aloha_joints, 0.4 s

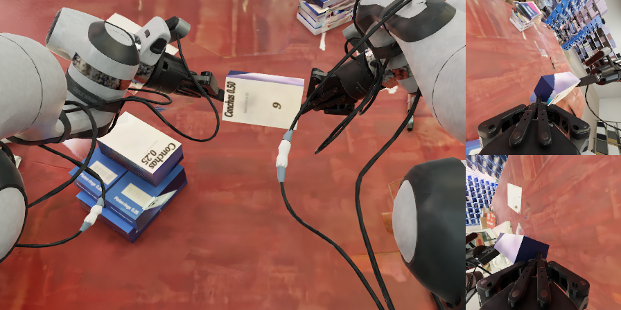R joints 17 16 -21 -111 54 116 -20, 620 -176 227, 9 65 -75, -19 -73 -65, 0. L joints -18 21 5 -107 -69 130 53, 649 -3 229, 17 -77 -62, -42 -62 66, 0. Camera -13 -47 953, 58 2 -82, 3 -100 0
[-0.318, 0.369, 0.080, -1.865, -1.211, 2.264, 0.927, 0.00, 0.293, 0.279, -0.361, -1.931, 0.945, 2.019, -0.345, 0.00]

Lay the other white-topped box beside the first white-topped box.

[-0.294, 0.341, 0.131, -1.816, -1.004, 2.015, 0.719, 0.00, 0.346, 0.222, -0.299, -1.973, 1.007, 1.969, -0.112, 0.00]
